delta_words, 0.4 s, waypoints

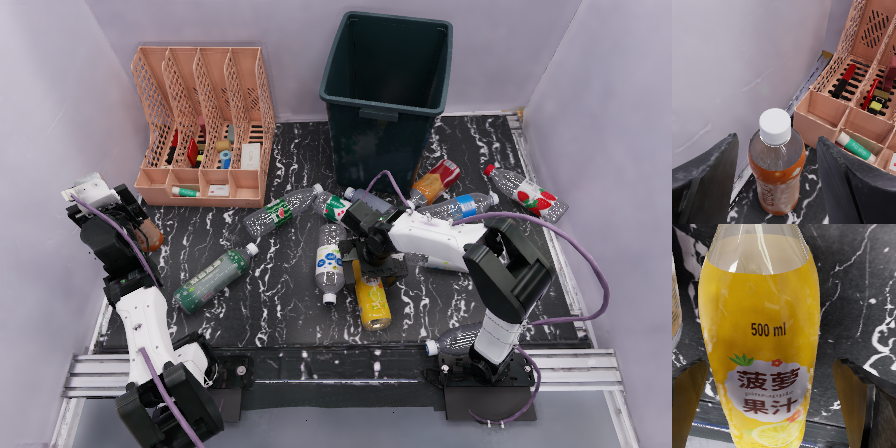R 65 913 380, -13 99 10, 97 11 19, 87. L -476 691 467, -52 1 85, 85 0 52, 55. Camera 954, -1 86 51, 100 2 0

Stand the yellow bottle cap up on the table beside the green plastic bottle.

R left 6 down 5 away 6 tipaway 1 cw 1 tipleft 1 open 1 L right 0 open 1
